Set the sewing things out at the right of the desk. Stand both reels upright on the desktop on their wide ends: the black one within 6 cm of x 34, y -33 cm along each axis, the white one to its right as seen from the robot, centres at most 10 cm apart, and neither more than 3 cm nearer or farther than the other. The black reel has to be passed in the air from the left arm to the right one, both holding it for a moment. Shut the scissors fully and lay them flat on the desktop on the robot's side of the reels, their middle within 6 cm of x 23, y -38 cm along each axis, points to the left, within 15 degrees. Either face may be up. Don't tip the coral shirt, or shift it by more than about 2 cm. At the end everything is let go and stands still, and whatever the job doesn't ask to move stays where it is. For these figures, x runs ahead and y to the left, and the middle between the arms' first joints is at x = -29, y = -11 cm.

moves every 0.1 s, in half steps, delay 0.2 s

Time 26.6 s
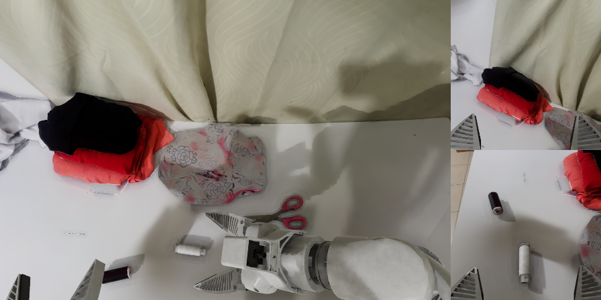C569 R493647256434575508512500599119e598603189 L442614247496537593594471516119e418563088

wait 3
R490518499e495506493
R473552498e482516484
R469564492e479518479
R483540490e488512486
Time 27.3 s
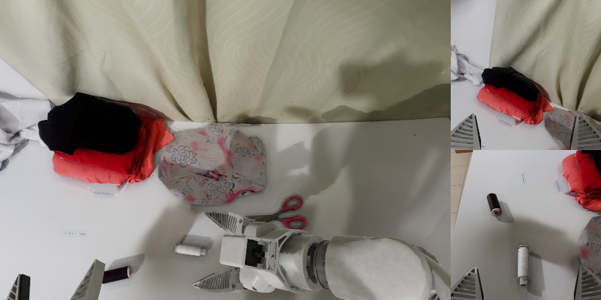C569 R491648256434574509513500599119e598604188 L442614247496537593594471516119e418563088

R495516495
R499510496
R499510496
R501510496
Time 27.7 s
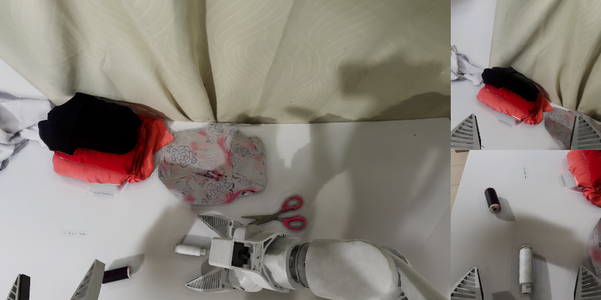C569 R488654256433574508513500599119e595606187 L442614247496537593594471516119e418563088

R502510498
R502506498
hold
hold
hold
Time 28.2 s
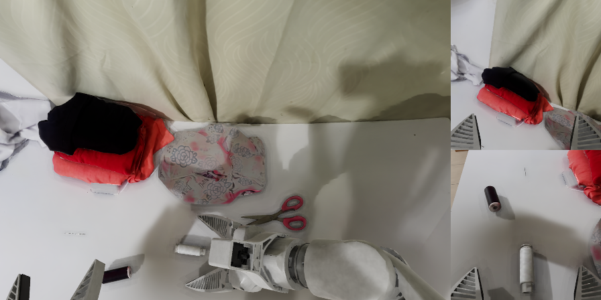C569 R488655256434574508513500599119e595606186 L442614247496537593594471516119e418563088

hold
R500500500500500500460
R500500500500500500460
R500500500500500500460
R500500500500500500460
